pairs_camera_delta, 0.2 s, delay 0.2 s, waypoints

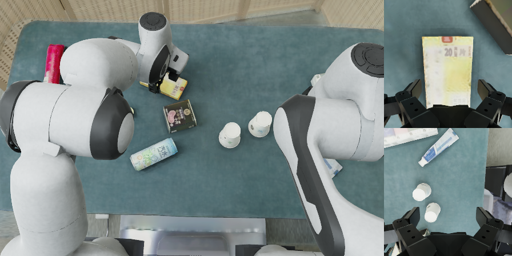R 264 4 819, -2 32 95, -5 94 -32, 85. L -98 -165 1187, 0 33 94, -43 85 -30, 85. Camera 1100, 1 -33 -94

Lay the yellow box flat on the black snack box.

L: position x=-2 y=+2 z=+15 rotation rx=+0.0 ry=-0.6 rz=-0.4
